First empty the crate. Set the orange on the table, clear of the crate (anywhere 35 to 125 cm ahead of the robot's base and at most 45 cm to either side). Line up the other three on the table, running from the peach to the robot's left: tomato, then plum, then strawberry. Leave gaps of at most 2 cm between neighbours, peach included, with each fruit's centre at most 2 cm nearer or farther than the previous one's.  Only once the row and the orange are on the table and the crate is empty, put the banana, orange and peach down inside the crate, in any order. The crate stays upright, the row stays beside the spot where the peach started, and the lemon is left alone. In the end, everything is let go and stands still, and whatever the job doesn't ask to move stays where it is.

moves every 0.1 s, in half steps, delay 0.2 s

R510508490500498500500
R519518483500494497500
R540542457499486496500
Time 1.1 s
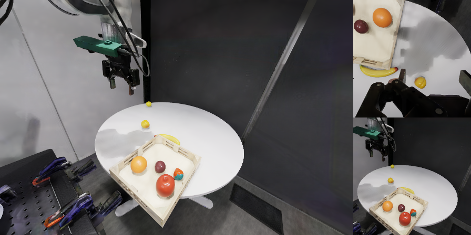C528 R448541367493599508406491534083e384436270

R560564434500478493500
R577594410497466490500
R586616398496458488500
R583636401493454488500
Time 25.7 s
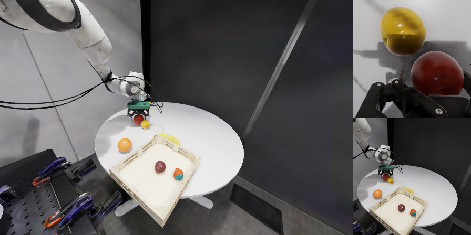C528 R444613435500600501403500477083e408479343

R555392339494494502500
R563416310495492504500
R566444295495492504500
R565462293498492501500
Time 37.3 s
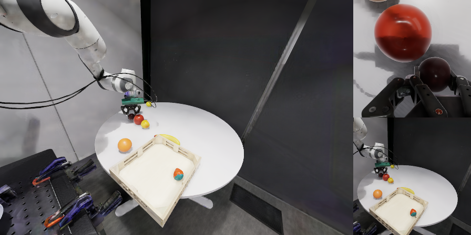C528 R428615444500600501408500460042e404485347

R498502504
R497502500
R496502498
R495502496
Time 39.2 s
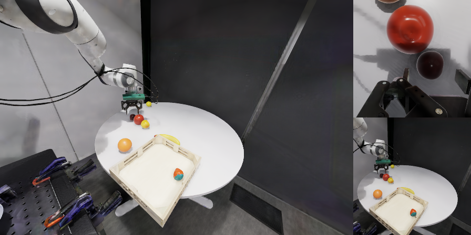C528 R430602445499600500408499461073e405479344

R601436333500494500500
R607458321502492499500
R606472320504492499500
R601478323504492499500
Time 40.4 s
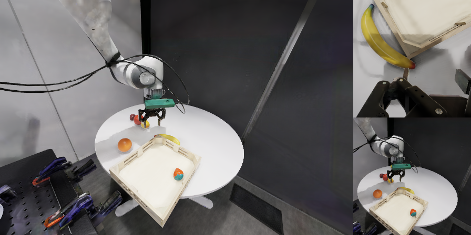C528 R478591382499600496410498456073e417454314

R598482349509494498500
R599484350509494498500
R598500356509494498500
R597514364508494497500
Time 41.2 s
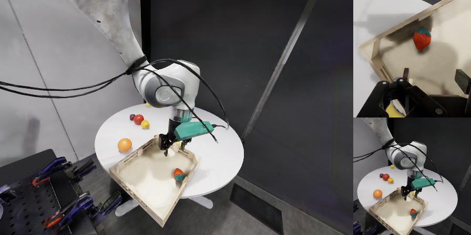C528 R509593337499600498412498453073e427452300

R521536494
R518518507505498496500
R517502509506498495500
R515496509506498495500
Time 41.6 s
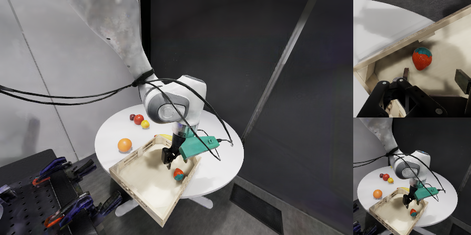C528 R512601331498600497412497453073e433456300

R513494507506498495500
R510494507508498497500
R508496504
R504496502
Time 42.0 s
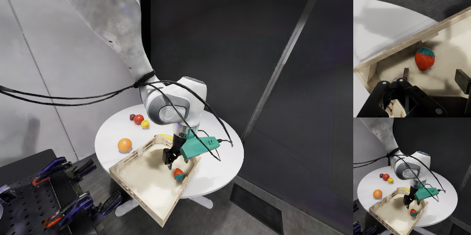C528 R513601331499600499412498452073e433457301

hold
hold
hold
hold
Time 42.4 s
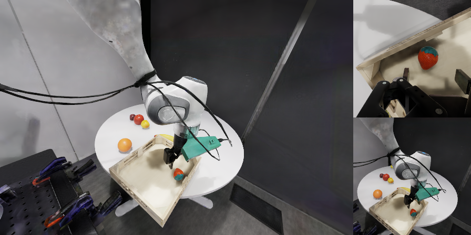C528 R514601332499600501412500452073e433457301

hold
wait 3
R505510496499500498494
R511524494500500497494
R512548493
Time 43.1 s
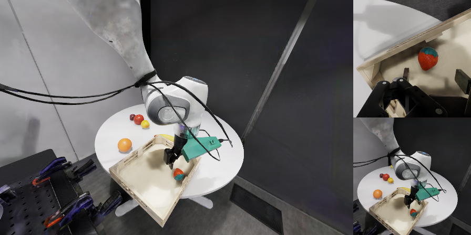C528 R514601332500600501412500452072e434457301

R511572491
R506580495
R506576501
R504562505
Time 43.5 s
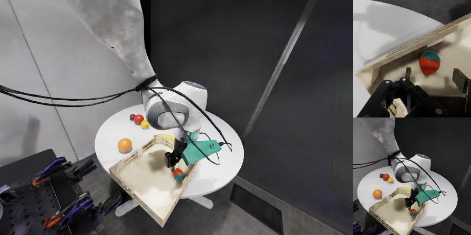C528 R515607330501600501412501452067e436460302

R502548506500500503500
R505530506
R508518507
R509512508
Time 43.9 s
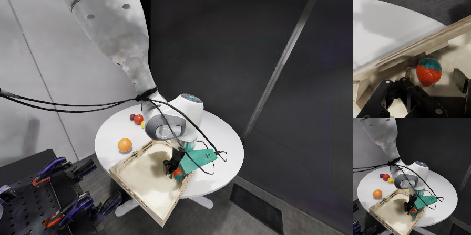C528 R514614329500600500412500452067e440463303

R508510507
R505510506
R504510505
R502508503
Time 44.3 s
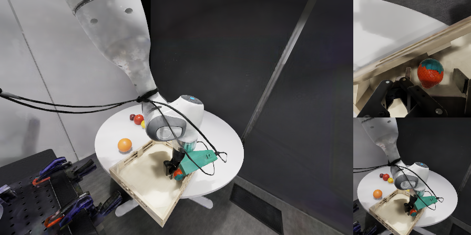C528 R515615330500600500412500452067e440464303

R501504502
hold
hold
hold
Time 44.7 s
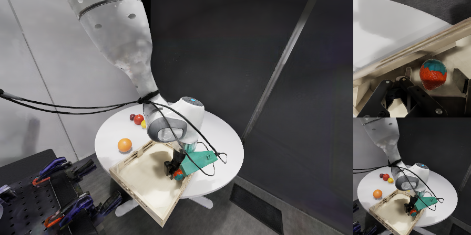C528 R515616330500600500412500452067e441465304

hold
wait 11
R499498498500500500460
R500498500500500500460
R500500500500500500460
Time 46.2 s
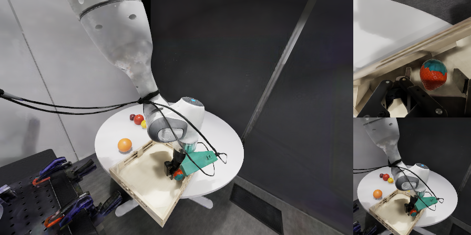C528 R515616330500600500412500452066e441465304

R500500500500500500460
R500500500500500500460
R500502500500500500460
R494486499498500501460
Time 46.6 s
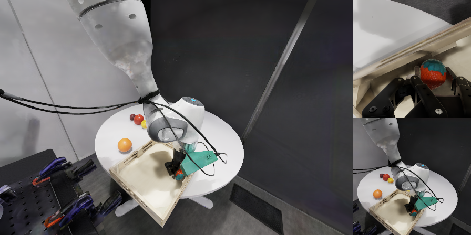C528 R515616330499600500412500452040e441465304

R490468497498500504460
R478438514
R470414530
R446410564499500498490
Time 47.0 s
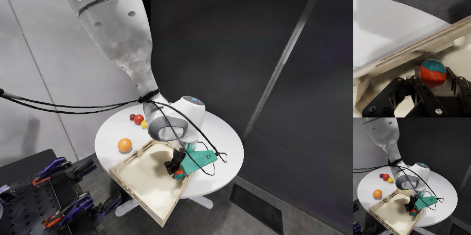C528 R514614331498600500412498452040e440464303

R421416591499500496490
R400440613
R389462621
R388478620495500496490
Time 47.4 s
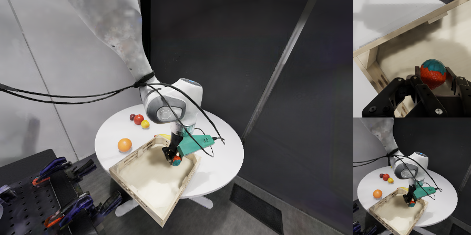C528 R507601343498600502413499451040e432457304

R391486614495500496490
R397490612495500496490
R400490613496500495490
R403488613496500495490
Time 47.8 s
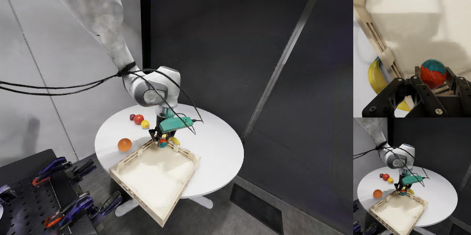C528 R490598364497600502414499449040e423454309

R404488615496500495490
R406486618496500495490
R409486621496500495490
R411488624496500495490
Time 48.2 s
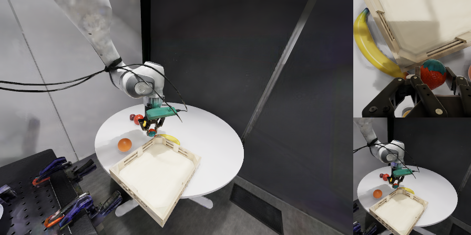C528 R473597382497600502415499448040e417453314

R414492627496500495490
R415498632496500495490
R417504635495500494490
R418510636495500494490
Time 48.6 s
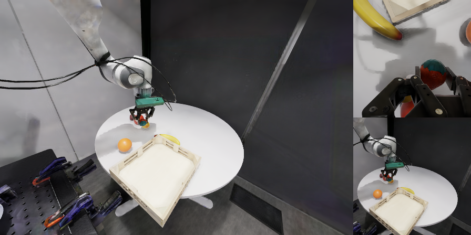C528 R457592400497600502416499446040e411454319

R418512639495502494490
R419512641496502495490
R420512642496502495490
R420516645496500495490
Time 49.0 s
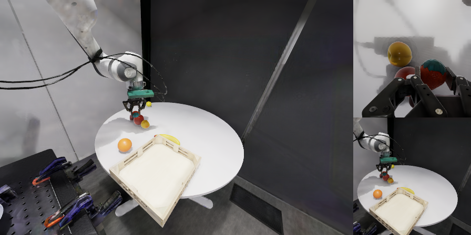C528 R443590416497600502416498445040e407457325

R420520645497500492490
R423538645497502492490
R424554644498502491490
R444584624500504493490
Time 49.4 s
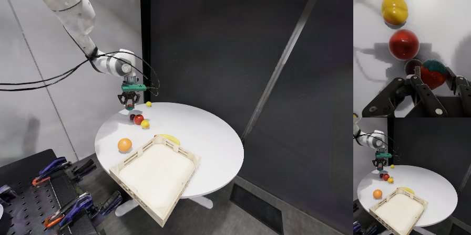C528 R426589437496600501418498443040e403466335

R464608604501504492490
R488622570500504493490
R505626546500504493490
R516608533501504492490
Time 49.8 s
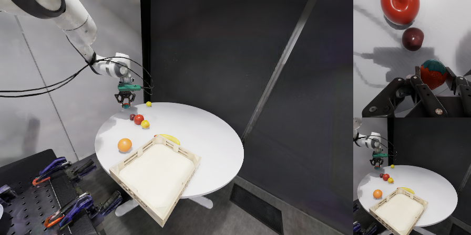C528 R416598451496600501418497443040e401477344

R518590529503504490490
R516570528505504491490
R515556526505504491490
R513548520504502492490
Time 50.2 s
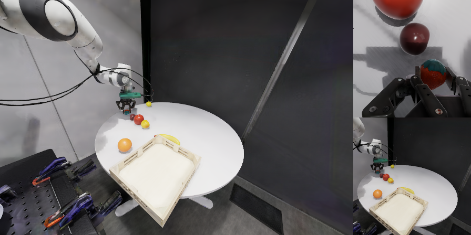C528 R416609452496600499418496443040e401486349

R511544514501502492490
R511536514503502490490
R511532514503502490490
R511526514503502490490
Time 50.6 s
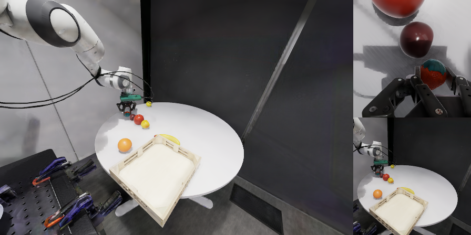C528 R416613452496600499418496444040e401489350

R512524516504502492490
R511524514504502492490
R511524514504502492490
R508524514504502492490
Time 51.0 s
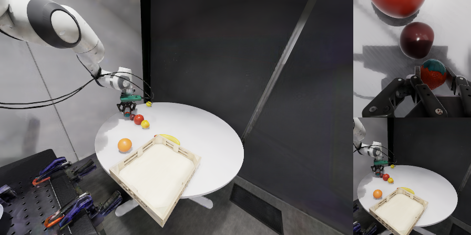C528 R416614452496600499418496443040e401490350

R506518511502502493490
R502510509
R501500504
hold
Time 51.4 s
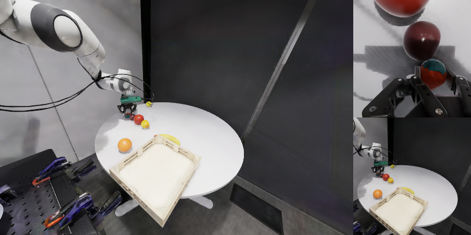C528 R417617454499600500417499444040e401492351

hold
hold
hold
hold
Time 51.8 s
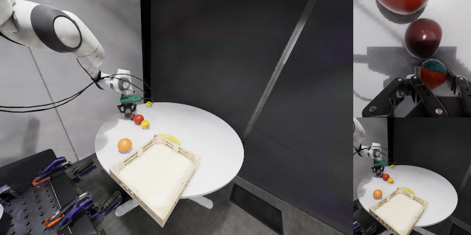C528 R417617454500600500417500444040e401493351

R500500497498500501528
R499498496498500501528
R499498496498500501528
R498496497500500503521
R498480494498500501513
